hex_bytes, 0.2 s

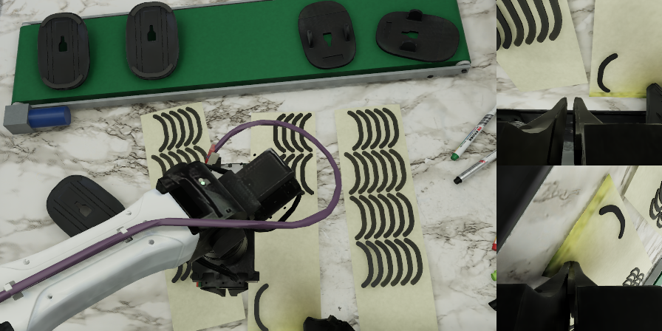R 6 837 102, -61 74 28, -55 -65 51, 0. L -100 782 157, -3 100 5, 100 3 -2, 9. Camera 852, -9 92 38, 100 9 0

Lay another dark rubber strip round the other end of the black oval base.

800800800800800800FFF7B487A8957EC7CA789E74
